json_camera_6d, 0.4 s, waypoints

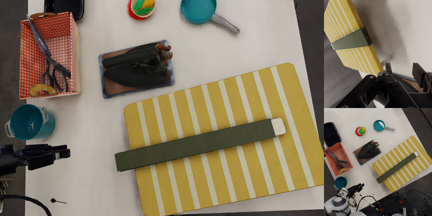R -259 115 686, 87 -7 49, -50 -12 86, 40. Camera 784, -18 -16 -97
{"arm": {"position": [-0.259, 0.115, 0.686], "rotation": [0.001, 0.990, 0.141, -0.497, -0.122, 0.859], "gripper": 0.040}}

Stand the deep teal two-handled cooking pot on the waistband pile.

{"arm": {"position": [-0.325, 0.095, 0.715], "rotation": [-0.391, 0.904, 0.174, -0.730, -0.420, 0.539], "gripper": 0.033}}
